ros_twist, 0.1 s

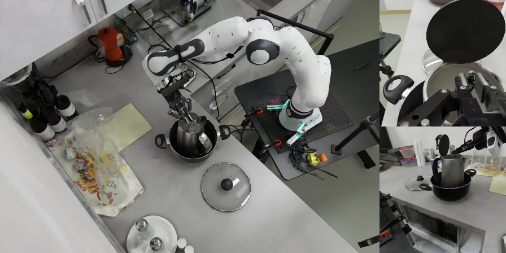R 545 -97 248, -25 87 -41, 96 28 1, 16. Camera 780 503 1447, -17 -42 -89, -93 37 0

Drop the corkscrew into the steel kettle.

twist: {linear: {x: -0.008, y: 0.007, z: 0.004}, angular: {x: -0.67, y: -0.17, z: 0.03}}
gripper: {position: 0.000}
